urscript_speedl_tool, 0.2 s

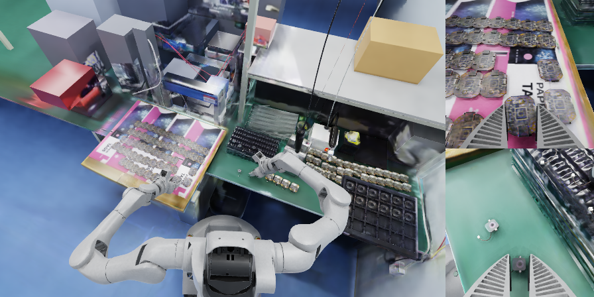R 210 1306 718, -28 91 32, 76 1 65, 27. L -250 1270 643, 24 76 60, 92 1 -38, 45. Camera 1332, 2 82 57, 100 -2 0

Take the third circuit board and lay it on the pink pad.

speedl(in_tool([0.000, -0.002, 0.001, 0.00, 0.00, 0.00]), a=5) # right
rq_move(197) # right
speedl(in_tool([0.001, -0.002, 0.000, 0.00, 0.00, 0.00]), a=5) # left
rq_move(182) # left
